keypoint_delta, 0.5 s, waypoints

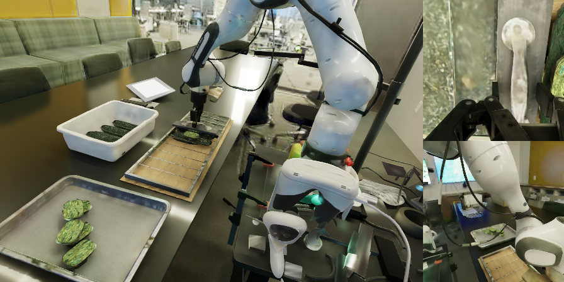R -13 512 1042, 0 100 0, -25 0 -97, 48. Camera 586, 6 50 86, 99 -12 0

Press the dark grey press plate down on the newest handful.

R500500500489500457511500542
